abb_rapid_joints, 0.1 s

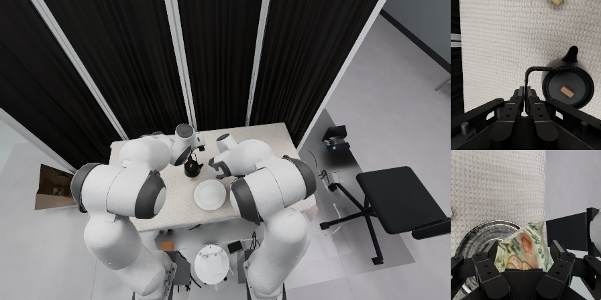R joints 42 12 -24 -138 -11 118 61, 357 -191 97, -40 -39 -83, -89 -6 45, 73. L joints -37 10 23 -137 16 159 -1, 543 127 142, 26 10 -96, -92 -28 -28, 4. Camera -81 -47 1133, 55 -3 -84, -2 -100 2
T_ROB_R: MoveAbsJ [42.0,11.8,-24.4,-138.1,-11.2,117.9,60.9], vmax, fine, tool0;
T_ROB_R: g_MoveTo 72.7;
T_ROB_L: MoveAbsJ [-37.0,10.1,22.9,-137.0,15.6,158.8,-1.0], vmax, fine, tool0;
T_ROB_L: g_MoveTo 4.0;

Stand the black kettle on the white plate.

T_ROB_R: MoveAbsJ [42.2,19.2,-23.9,-134.3,-10.8,118.1,62.4], vmax, fine, tool0;
T_ROB_R: g_MoveTo 72.6;
T_ROB_L: MoveAbsJ [-39.1,5.1,25.5,-140.9,22.4,158.8,-9.8], vmax, fine, tool0;
T_ROB_L: g_MoveTo 0.0;
